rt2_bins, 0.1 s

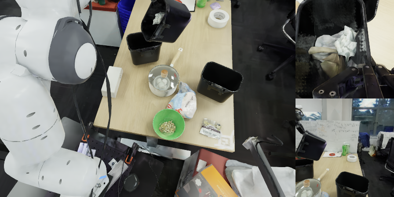R 747 10 379, 25 -28 -93, 78 63 2, 4. Camera 74 -262 885, 40 19 -90, 41 -91 -1

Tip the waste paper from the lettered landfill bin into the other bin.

0 137 127 126 124 123 124 255
